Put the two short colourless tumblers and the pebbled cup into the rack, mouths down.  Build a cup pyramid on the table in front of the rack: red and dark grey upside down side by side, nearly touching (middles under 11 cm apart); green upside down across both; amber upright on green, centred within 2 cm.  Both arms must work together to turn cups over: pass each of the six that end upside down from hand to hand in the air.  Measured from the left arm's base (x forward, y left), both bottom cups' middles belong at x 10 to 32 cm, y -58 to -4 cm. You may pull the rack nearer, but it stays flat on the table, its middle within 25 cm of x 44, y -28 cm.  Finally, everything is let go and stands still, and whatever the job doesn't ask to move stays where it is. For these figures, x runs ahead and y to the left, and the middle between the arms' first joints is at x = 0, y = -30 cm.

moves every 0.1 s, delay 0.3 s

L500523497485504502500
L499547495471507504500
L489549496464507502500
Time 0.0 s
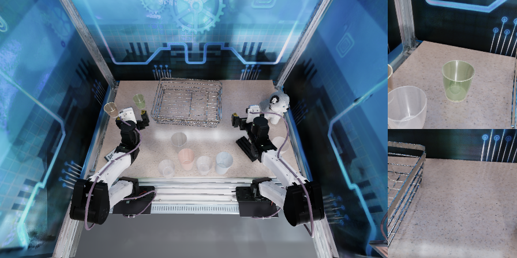C560 R563691383492529595600498509093 L421690382477520595597496525094

L482536499463506500500
L477517501470505496500
L477507502474505493500
L470505511481503492500
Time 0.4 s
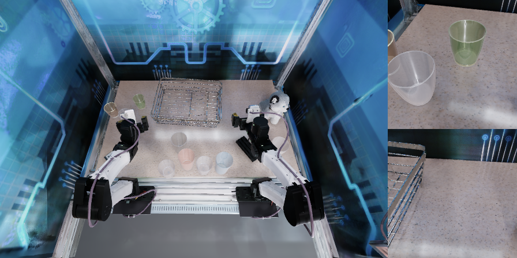C560 R563691383492529595600498509093 L417702381477543587597504523094

L464504522487500492500
L475514521489501493500
L488522516491503495500
L500516509494504497500
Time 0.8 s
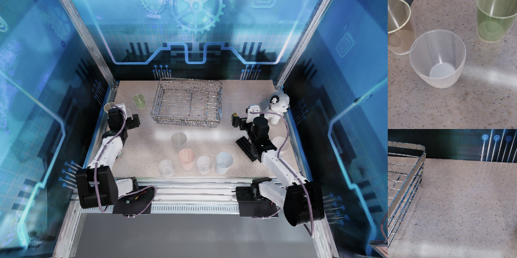C560 R563691383492529595600498509093 L405705384479563574597503525094

L503505506498504498500
L503494506
L502491507
L501491507
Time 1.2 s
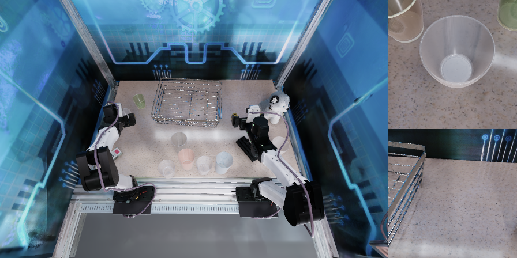C560 R563691383492529595600498509093 L400713387482572566597501526094

L501491506
L500492506
L500495504
L500498501
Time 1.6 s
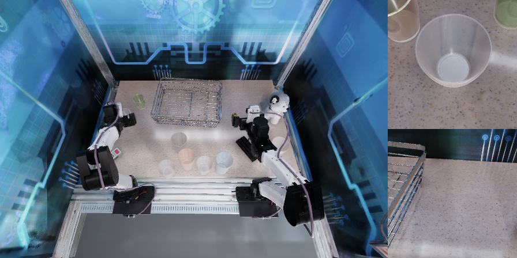C560 R563691383492529595600498509093 L400713388483572567597500524094

hold
L500502499
hold
hold
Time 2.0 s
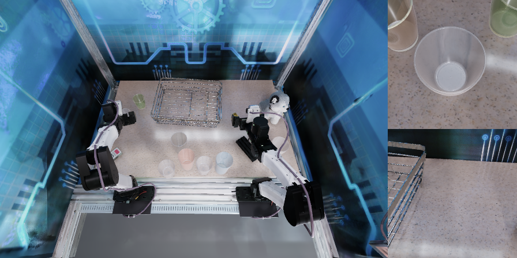C560 R563691383492529595600498509093 L400710389484571568597500523094

hold
hold
hold
L495500510503499501493
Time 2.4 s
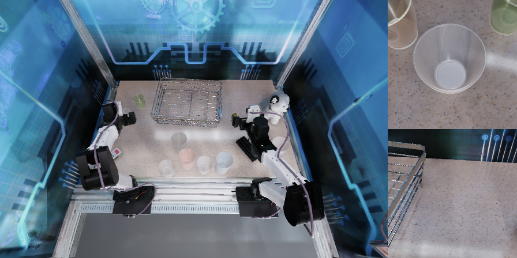C560 R563691383492529595600498509093 L400711389484572568597500523094

L492499521506499502493
L488508531506499502495
L486514537506498502500
L486520538505498501500
L488524536504499501500
L489520530504499501500
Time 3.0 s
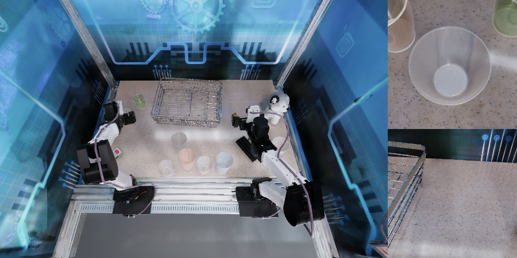C560 R563691383492529595600498509093 L399715393484573567597500523087

L491515525504499501500
L493504518505499501500
L495496513505499502500
L496492509505499502500
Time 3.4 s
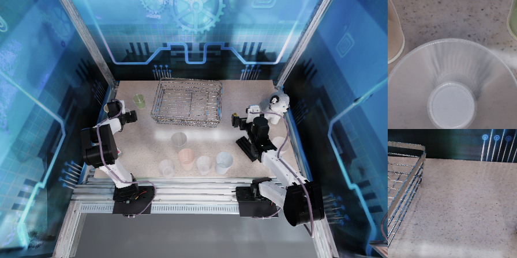C560 R563691383492529595600498509093 L396727401484575565597500524087

L497493507505499501500
L497494506504499501500
L497495505504499501500
L498496504503499501500
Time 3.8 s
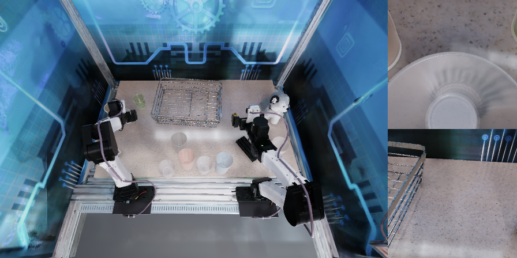C560 R563691383492529595600498509093 L396728404484574565597500524087

L498498503
hold
hold
L500502498
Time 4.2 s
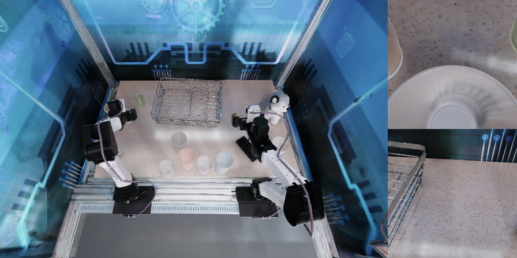C560 R563691383492529595600498509093 L395727405484572568597500524087

L500503498
L500503498
L500503498
L500503498
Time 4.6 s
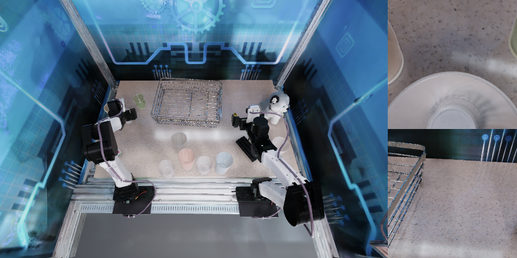C560 R563691383492529595600498509093 L395726406483571569597500524087

L500502498
L500502498
L500502498
L500502498499500500493
L500502499499500500493
L500502499499500500486
L500502498499500500486
L500502499499500500486
L500501499499500500486
R493495499501501512500 L507499485493499497493
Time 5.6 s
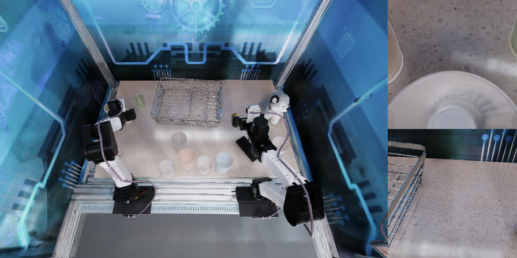C560 R563691383492529595600498509093 L395726406483571568597500524074

R487490498502503524500 L513497472486498494493
R474485495502501535500 L525472472490498489493
R465481492503500540500 L534446476495498486490
R462476488503499543500 L547426490505499482490
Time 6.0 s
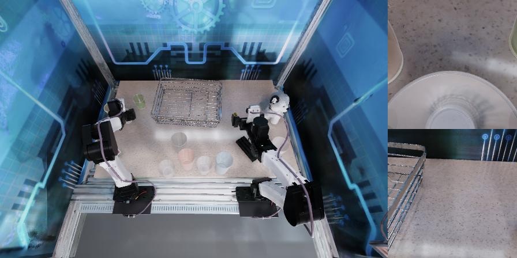C560 R563691383491529595600502508093 L395726405484572568597499524072

R463473486503499545500 L556412504514500479490
R467472485501499546500 L565415509518500475490
R468472485500499546500 L569423508518500471490
R469472483498498546500 L575430509519501468490
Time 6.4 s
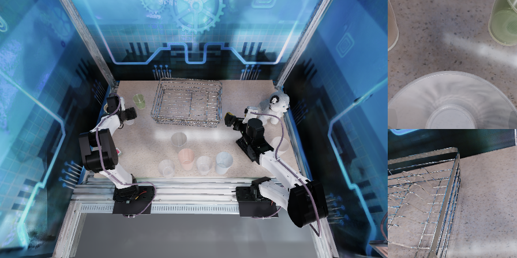C560 R551689380479527594593536511093 L403715399490577563596490528072

R469473481497497546500 L578429511522502466490
R471472480495497546500 L582428512524503463490
R473472479494496545500 L584425514527503461490
R474467478493494546500 L585433507525505458490
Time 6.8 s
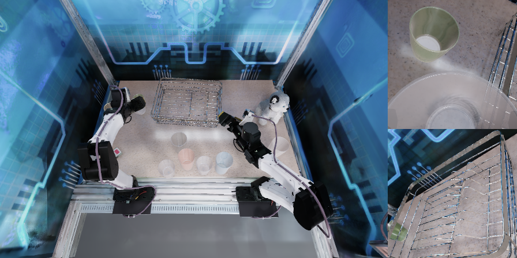C560 R539684375465519592570571512093 L423697403507567574590463525072

R475463477494493547500 L586442500523507456490
R471464483494492542500 L584449489518509455490
R466469489494491536500 L583447483517510454490
R471483504494495524500 L579445475515512454490
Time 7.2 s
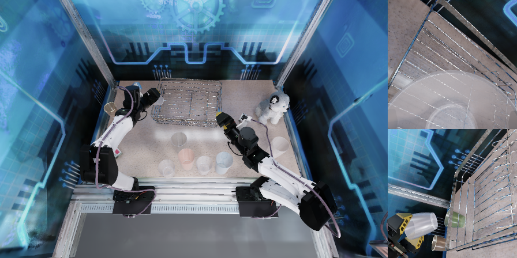C560 R528678368452510587535593508093 L448685406528547584572432514072

R475492516494498515500 L575444469513514453490
R486485515498500510500 L568454461508516458490
R492475509503501510500 L564464456504517462490
R497471503506500509500 L551476459501516471490
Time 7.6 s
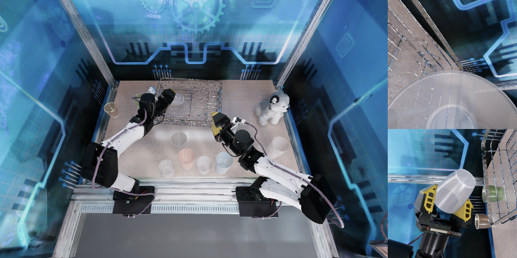C560 R518677365443506582509600498093 L474680401550525583541409504072

R498473502506500507500 L539484465499513479490
R498476502505500506500 L522485478501509486490
R498477502505500506500 L512484487502505490490
R498479502504500505500 L507484492504504493490
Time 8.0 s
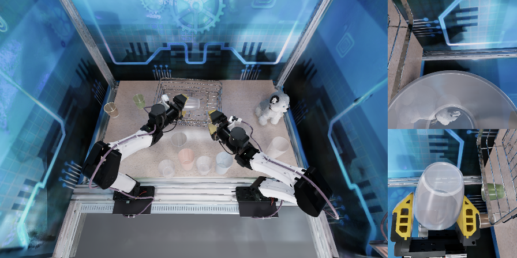C560 R516678367443507582505600495093 L493677389566508575511401502072

R499486501503500503500 L506486493504503495490
R500494500 L506487493504503496490
L506488493504503497490
L505490493504503497490
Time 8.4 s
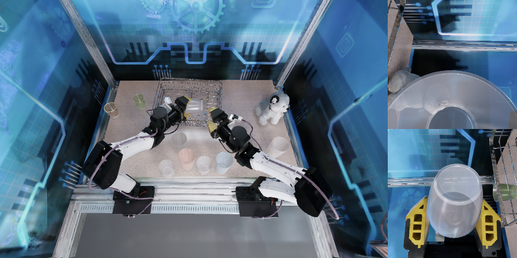C560 R515673368443502582501600498093 L496676387568505573504400504072

L504492495503503498490
L502494497
L501496498
L500497499
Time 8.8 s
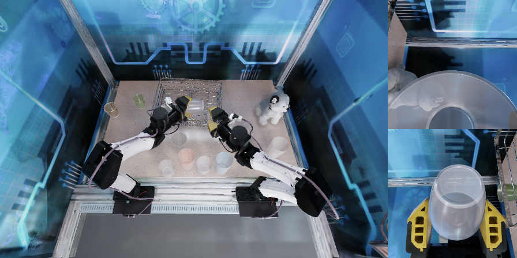C560 R515672368443501582500600499093 L497674386570502572501400501072

L500498500
hold
hold
hold
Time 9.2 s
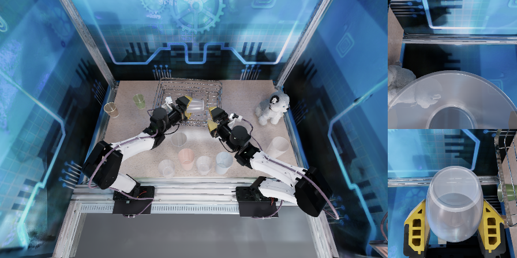C560 R515672368443501582500600499093 L498673385571501571501400500072

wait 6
R500502500
R500502500
R495497505501500502500
R491492511503500503500
R483495522502500503500
R476496531
R474493535502501503500
R475491536502501503500
R480489532502501503493
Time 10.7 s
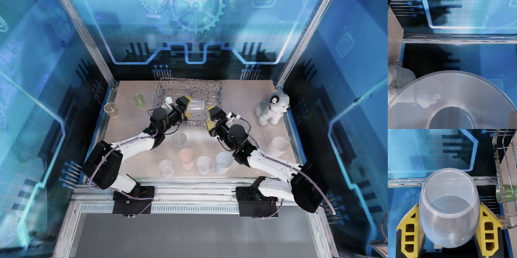C560 R512674371443502582501600498093 L498673385571501571501400500072

R485490528502501503493
R491493518502501503494
R495495511502500502500
R497495507
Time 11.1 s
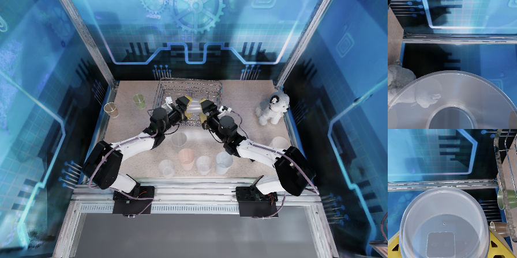C560 R505674381443503582501600497089 L498673385571501571501400500072

R497494507
R497495507
R497495507
R497496505
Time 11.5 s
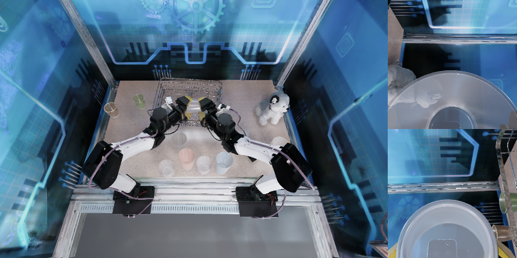C560 R503674383444503583501600498085 L498673385571501571501400500072

R498497502
R498498500
hold
hold
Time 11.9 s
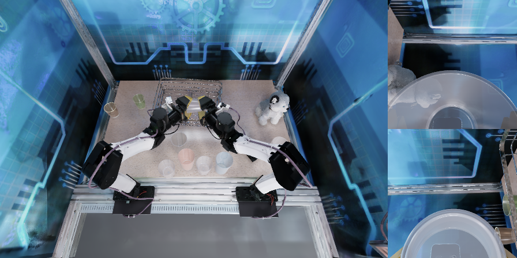C560 R503673384444501583500600499085 L498673385571501571501400500072

hold
hold
hold
R500500500499500500493
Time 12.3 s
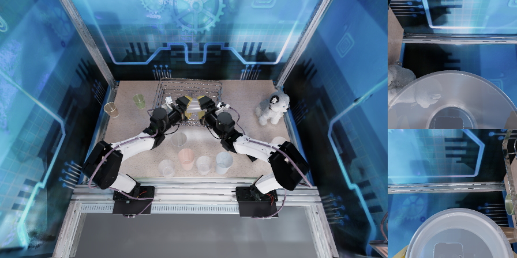C560 R503672384443500582499600500085 L498673385571501571500400500072

R500500500499500500493
R500501500499500500486
R500502500499500500486
R500502500499500500486
R500502500499500500486 L499503500
R500501500500500500486 L499504500
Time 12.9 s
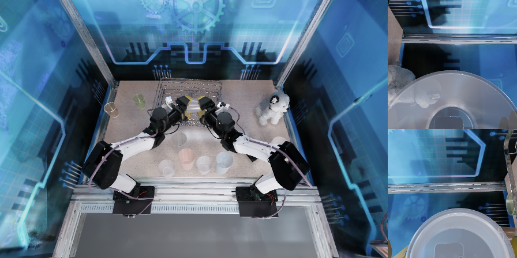C560 R503672385443500582499600500071 L498673385571500571500400500072

R500501500500500500493 L500504500
R501501500500500500493 L500504499499500501523
R501501500500500500493 L500504499499500501523
L493503503499503501516
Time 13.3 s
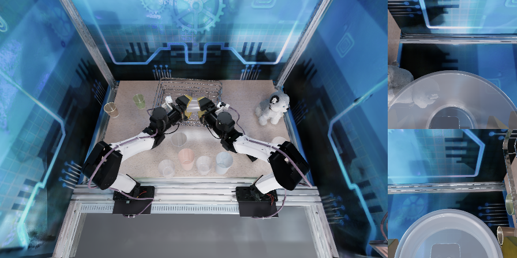C560 R503672385443500582499600499063 L498672385571499571500400499072

L486503506500506501500
R500514508499498487490 L463509505498502501500
R499528517499496474490 L445516503496497502500
R488526531502495465490 L439526481493494503500
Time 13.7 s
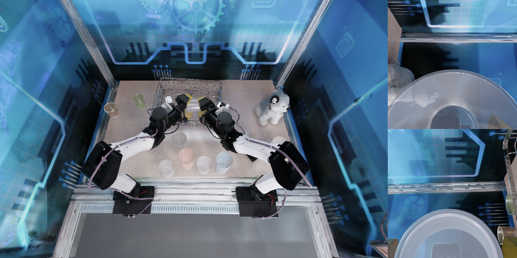C560 R503672385443500582499600499063 L497672386572500570500400500093

R476519539505493461490 L442533464491493503500
R466514537508490459490 L451536452490494503500
R464514533509489458490 L456536451489495503500
R465520528509488458490 L459529456492495501500
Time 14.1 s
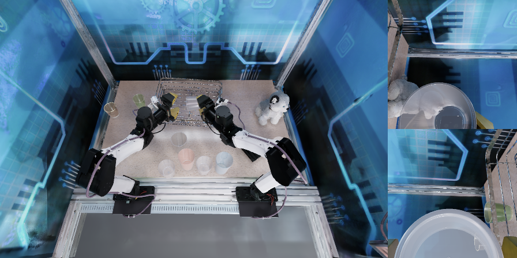C560 R501676392443511582518598500063 L478675386566502575501400502093

R464525525508486457490 L461524460494495501500
R464529521508485457490 L468518469497495500500
R463530516508483457490 L474513478499496500500
R462533509509481458490 L487516489497498500500
